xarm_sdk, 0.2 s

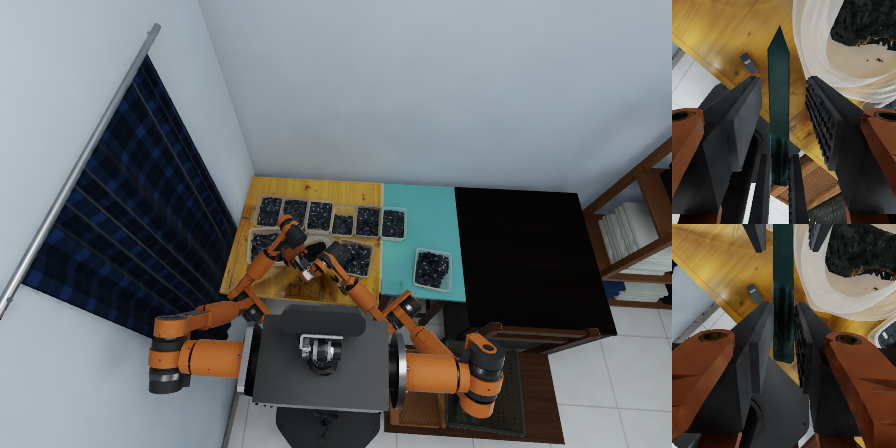R 379 110 171, 25 23 -94, 67 -74 0, 14. L 426 151 165, -4 -4 -100, 69 -72 0, 30. Camera -105 -35 1535, 46 3 -89, 6 -100 0
right.set_servo_cartesian([379.1, 109.6, 171.3, -179.8, -19.7, 41.8])
right.set_gripper_position(159)
left.set_servo_cartesian([426.2, 150.8, 165.5, 180.0, 2.9, 43.8])
left.set_gripper_position(345)

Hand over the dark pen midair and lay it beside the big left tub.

right.set_servo_cartesian([379.4, 109.0, 170.7, -180.0, -19.8, 41.9])
right.set_gripper_position(0)
left.set_servo_cartesian([425.8, 151.3, 162.8, 180.0, 3.1, 43.8])
left.set_gripper_position(0)
